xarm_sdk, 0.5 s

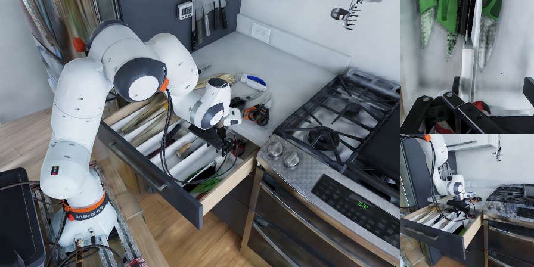R 519 51 -84, 3 0 -100, -31 95 -1, 78. Camera 33 -660 873, 35 61 -71, 87 -50 0
arm.set_servo_cartesian([518.9, 51.0, -84.3, -179.4, 1.4, -162.0])
arm.set_gripper_position(749)

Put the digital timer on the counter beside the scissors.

arm.set_servo_cartesian([537.0, 27.5, -87.4, -180.3, 0.0, -164.1])
arm.set_gripper_position(561)
